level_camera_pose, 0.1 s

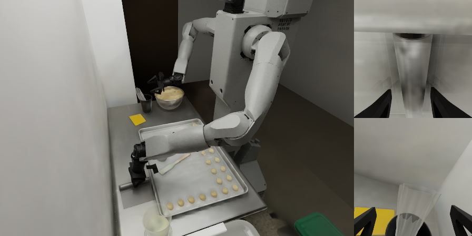R -192 656 1317, -95 12 -30, -32 -36 87, 86. L -215 862 655, -25 96 -9, 33 0 -94, 46. Camera 883, 0 58 82, 100 0 0
R452664579405512470468464587086 L446716414475596491533500406046

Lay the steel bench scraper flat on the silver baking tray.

R454657575406511469469439573086 L446716413475596492534501406046
